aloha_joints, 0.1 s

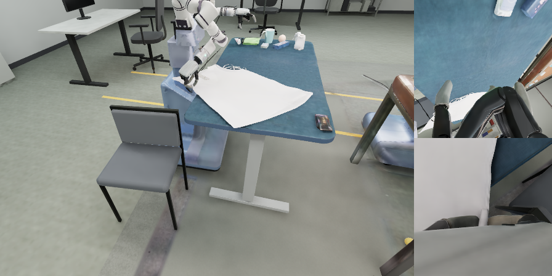R joints 47 -95 21 -90 77 106 19, 106 -388 25, 32 -25 -91, -60 -80 1, 8, tips -13 99 111, -31 110 139, -28 70 86, -43 79 73, -62 80 69. L joints -6 -67 -2 -93 86 87 11, 321 410 178, 41 -53 -74, 89 7 45, 100, tips 26 66 139, 37 158 147, 33 78 77, 44 84 63, 57 82 49. Camera 481 -1476 601, -20 74 -64, 97 24 -2
[-0.097, -1.171, -0.041, -1.623, 1.502, 1.518, 0.192, 1.00, 0.026, 0.066, 0.139, 0.037, 0.158, 0.147, 0.033, 0.078, 0.077, 0.044, 0.084, 0.063, 0.057, 0.082, 0.049, 0.823, -1.651, 0.375, -1.579, 1.353, 1.856, 0.329, 0.08, -0.013, 0.099, 0.111, -0.031, 0.110, 0.139, -0.028, 0.070, 0.086, -0.043, 0.079, 0.073, -0.062, 0.080, 0.069]

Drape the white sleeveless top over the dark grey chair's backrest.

[-0.097, -1.171, -0.041, -1.623, 1.502, 1.518, 0.192, 1.00, 0.026, 0.066, 0.139, 0.037, 0.158, 0.147, 0.033, 0.078, 0.077, 0.044, 0.084, 0.063, 0.057, 0.082, 0.049, 0.741, -1.631, 0.382, -1.656, 1.377, 1.833, 0.430, 0.00, -0.013, 0.099, 0.111, -0.031, 0.110, 0.139, -0.028, 0.070, 0.086, -0.043, 0.079, 0.073, -0.062, 0.080, 0.069]
